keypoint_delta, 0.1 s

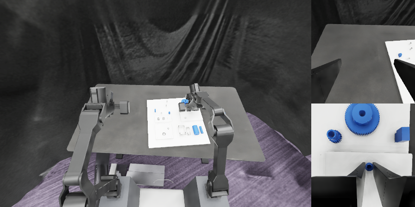R 229 806 581, -3 94 34, 100 0 9, 9. L -227 565 443, 1 65 76, 100 0 -1, 86. Camera 844, -2 78 62, 100 2 0

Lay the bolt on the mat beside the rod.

R500494499506500501494500500 L500500500505500500496500500
